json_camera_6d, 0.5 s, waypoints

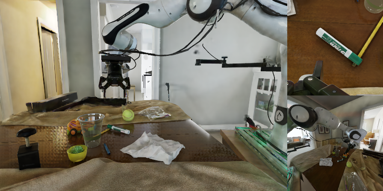R -138 8 750, 5 93 -37, -99 -1 -15, 88. Camera 282, 0 -99 -17
{"arm": {"position": [-0.138, 0.008, 0.750], "rotation": [0.146, -0.376, -0.915, -0.988, -0.009, -0.154], "gripper": 0.088}}

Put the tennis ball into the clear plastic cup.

{"arm": {"position": [-0.082, 0.011, 0.838], "rotation": [0.330, 0.154, -0.932, -0.944, 0.059, -0.324], "gripper": 0.088}}
